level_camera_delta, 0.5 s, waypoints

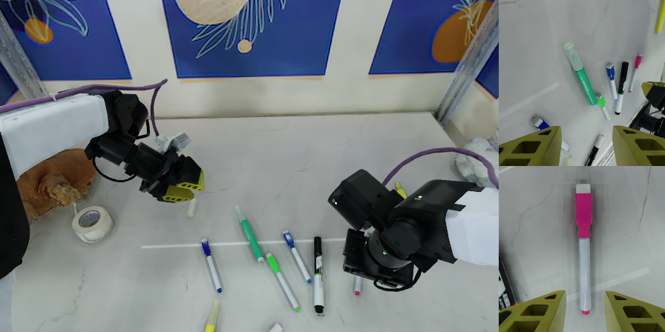R 207 513 228, 9 97 23, 94 -1 -33, 26. L -109 453 358, 74 67 -7, 67 -74 -4, 34. Camera 560, 0 73 68, 100 0 0

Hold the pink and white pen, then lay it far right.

R500530504499498500499 L500500500500500500501
